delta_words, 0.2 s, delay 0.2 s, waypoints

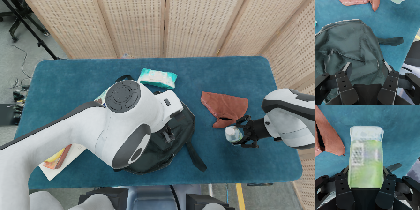R 334 746 157, -53 84 -4, 1 -5 -100, 53. L 25 595 157, 28 96 7, 46 -7 -89, 60. Camera 856, -1 93 38, 100 1 0

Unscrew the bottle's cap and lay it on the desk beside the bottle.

R left 6 up 5 away 7 tipaway 2 ccw 1 tipleft 5 close 39 L right 60 up 10 tipaway 2 cw 6 tipright 2 open 1
